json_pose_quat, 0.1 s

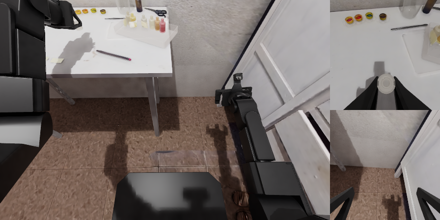R 614 -281 -178, 85 -10 -51, -2 -99 16, 99. L 732 340 68, 74 -11 -66, -13 -99 1, 24. Base. Camera 217 22 321, 51 0 -86, -1 -100 0
{"right": {"position": [0.614, -0.281, -0.178], "rotation": [0.073, 0.869, 0.031, 0.488], "gripper": 0.099}, "left": {"position": [0.732, 0.340, 0.068], "rotation": [0.032, 0.910, -0.057, 0.410], "gripper": 0.024}, "base": [0.000, 0.000, 0.000]}

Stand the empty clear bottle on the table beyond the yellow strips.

{"left": {"position": [0.726, 0.365, 0.069], "rotation": [0.027, 0.909, -0.054, 0.412], "gripper": 0.010}}
